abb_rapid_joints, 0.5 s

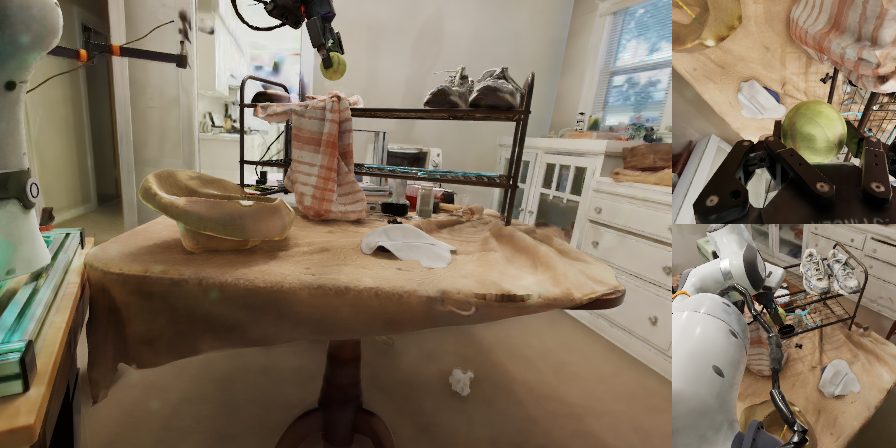R joints 54 13 -34 -94 -14 111 77, 625 191 399, 23 -25 -94, 79 62 3, 64. Camera 189 -663 238, 47 85 -23, 88 -47 6
MoveAbsJ [54.4,12.6,-34.0,-94.2,-13.6,111.3,77.4], vmax, fine, tool0;
g_MoveTo 63.6;

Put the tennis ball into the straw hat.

MoveAbsJ [56.7,-1.5,-34.1,-112.2,-18.9,114.5,90.8], vmax, fine, tool0;
g_MoveTo 23.9;
